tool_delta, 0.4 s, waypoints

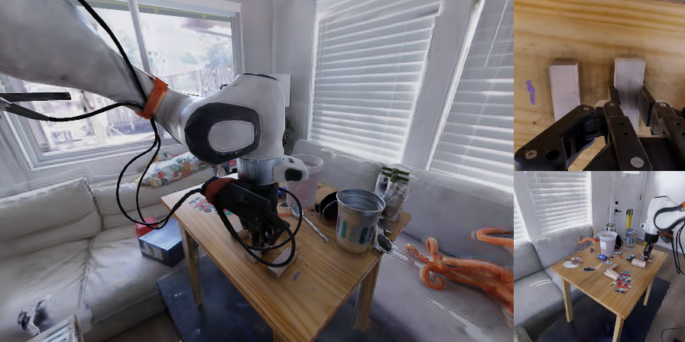R 0 335 371, -1 100 -1, -73 0 68, 24. Camera 356, -1 38 92, 100 2 0

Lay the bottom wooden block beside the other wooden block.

R498495501501499498476
